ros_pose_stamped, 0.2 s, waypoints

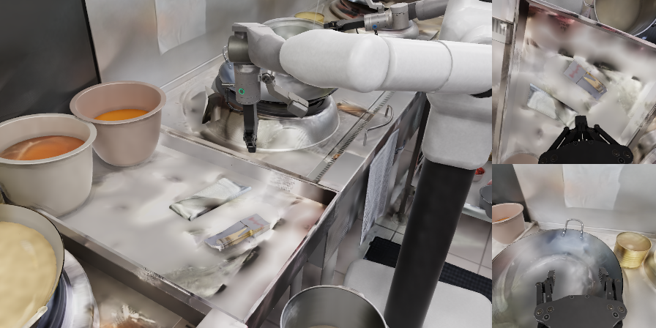R 489 -480 346, 95 18 -24, 18 -98 -2, 70. L 448 261 269, -5 -4 -100, -26 97 -3, 0. Camera 69 1132 875, 34 -75 -56, -91 -42 0
right_pose: {position: {x: 0.4886, y: -0.4805, z: 0.3462}, orientation: {x: -0.785, y: -0.064, z: -0.612, w: 0.063}}
right_gripper: {position: 0.0699}
left_pose: {position: {x: 0.4480, y: 0.2612, z: 0.2692}, orientation: {x: 0.130, y: -0.991, z: 0.019, w: 0.026}}
left_gripper: {position: 0.0000}

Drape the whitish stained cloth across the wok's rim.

right_pose: {position: {x: 0.4885, y: -0.4804, z: 0.3462}, orientation: {x: -0.785, y: -0.064, z: -0.612, w: 0.063}}
right_gripper: {position: 0.0706}
left_pose: {position: {x: 0.4476, y: 0.2622, z: 0.2665}, orientation: {x: 0.138, y: -0.990, z: 0.021, w: 0.030}}
left_gripper: {position: 0.0134}
